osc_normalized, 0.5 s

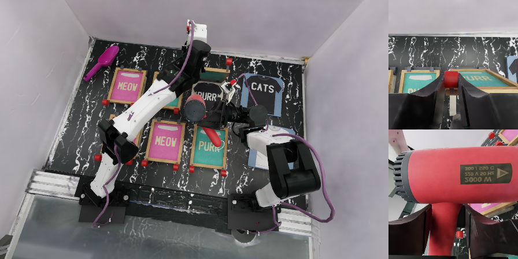R 280 -64 201, 5 100 7, 55 3 -84, 54. L 525 -35 225, 90 -6 -43, -7 -100 0, 20. Camera 38 -43 856, 30 0 -95, 4 -100 1

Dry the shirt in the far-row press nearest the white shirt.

[0.031, -0.076, -0.006, -0.008, 0.055, -0.027, 0.20, 0.000, 0.000, 0.000, 0.000, 0.000, 0.000, 0.61]
